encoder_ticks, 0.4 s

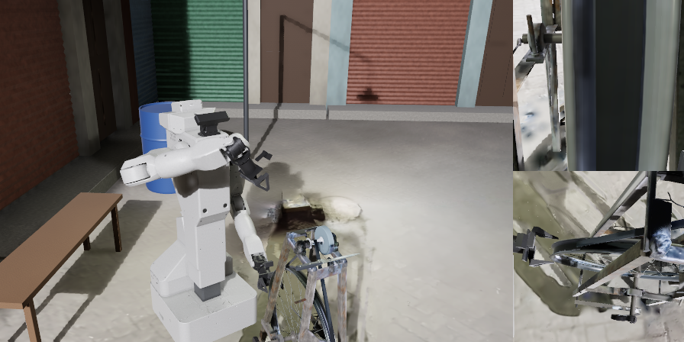R joints -104 -41 82 84 -40 -51 77, 636 -48 1163, 4 56 -83, 100 -7 0, 90. L joints -20 9 -13 -89 4 -14 -2, 490 132 517, 97 -20 -14, -21 -98 -1, 83. Torso joints -483. Base. Head 0 41. Camera 2045 -983 1840, -79 51 -34, 54 84 0
870,1585,2977,3007,1593,1470,2921,90,1823,2147,1900,1030,2091,1893,2025,83,-483,0,0,2048,2048,2514

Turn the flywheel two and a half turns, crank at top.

870,1585,2977,3007,1593,1470,2921,90,1886,2123,1893,1250,2086,1611,2034,84,-483,0,0,2048,2048,2513
